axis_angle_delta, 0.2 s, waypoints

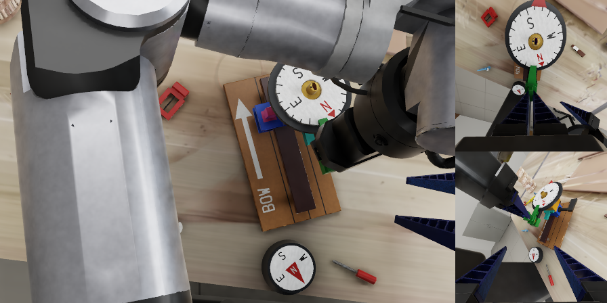R 208 -79 193, 14 89 -44, 57 -43 -70, 102. L 254 10 191, -4 4 -100, 46 -89 -5, 9. Camera 126 220 847, 17 -10 -98, 9 -99 12

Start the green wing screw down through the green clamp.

right position: 0.0 0.0 0.0; gripper: 10.3
left position: -0.1 0.0 -0.3; rotation: -0.20 -0.14 -0.97 0.1; gripper: 0.6
